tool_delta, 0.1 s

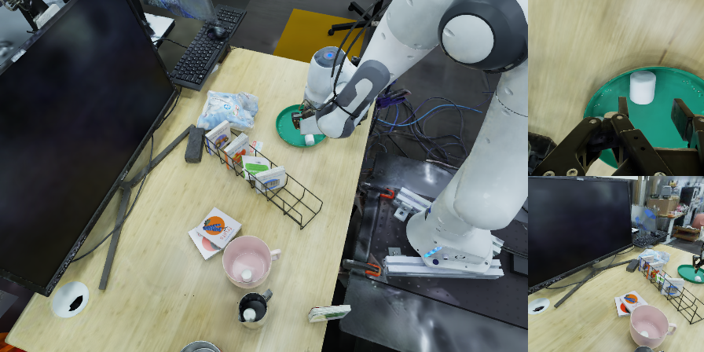R 152 898 716, -1 99 14, -100 0 -4, 47. Camera 972, 0 85 52, 100 0 0

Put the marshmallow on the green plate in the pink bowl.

R497500529500501496501
